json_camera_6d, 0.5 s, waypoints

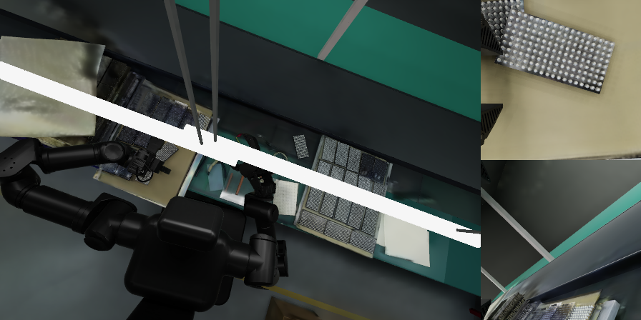R -29 -91 952, -49 -83 26, -63 55 54, 108. L -377 37 1073, -9 16 98, 89 45 1, 52. Camera 1177, 11 -20 -97
{"right": {"position": [-0.029, -0.091, 0.952], "rotation": [0.595, -0.100, 0.797, -0.634, 0.550, 0.543], "gripper": 0.108}, "left": {"position": [-0.377, 0.037, 1.073], "rotation": [0.441, -0.879, 0.182, 0.893, 0.451, 0.013], "gripper": 0.052}}

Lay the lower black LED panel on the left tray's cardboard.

{"right": {"position": [-0.029, -0.091, 0.952], "rotation": [0.597, -0.097, 0.797, -0.633, 0.553, 0.541], "gripper": 0.107}, "left": {"position": [-0.377, 0.023, 1.077], "rotation": [0.482, -0.852, 0.205, 0.869, 0.494, 0.011], "gripper": 0.057}}
